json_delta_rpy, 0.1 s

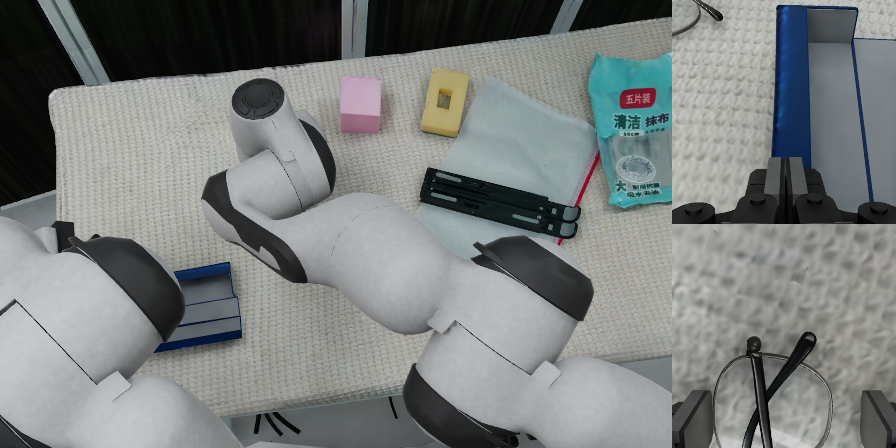R 543 200 14, -1 0 -100, -91 -42 1, 59. L 424 430 54, 3 -77 -64, -100 -6 3, 1. Camera 44 170 1180, 35 -5 -93, -14 -99 0

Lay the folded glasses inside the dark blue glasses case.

{"right": {"position": {"x": 0.1, "y": 0.4, "z": 0.0}}, "left": {"grip": 0.00}}
